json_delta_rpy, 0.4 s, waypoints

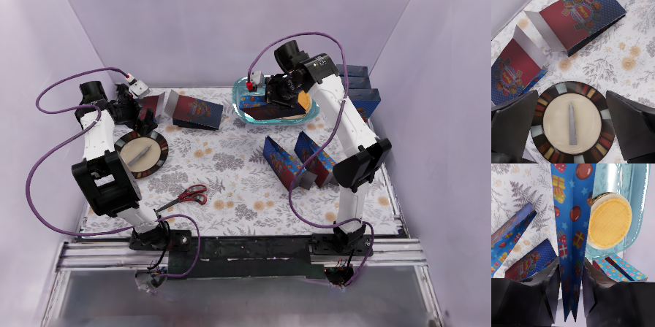R 382 -80 281, 38 35 -86, 92 -11 37, 23. L 376 372 201, 68 -48 -56, -64 -76 -13, 91. Camera -220 27 942, 49 0 -87, 2 -100 1

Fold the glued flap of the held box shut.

{"right": {"position": {"x": 5.8, "y": -79.0, "z": -8.6}, "rotation": {"roll": -11.4, "pitch": 0.5, "yaw": -8.7}, "grip": 0.00}, "left": {"rotation": {"roll": -0.1, "pitch": 0.0, "yaw": 0.1}, "grip": 1.00}}
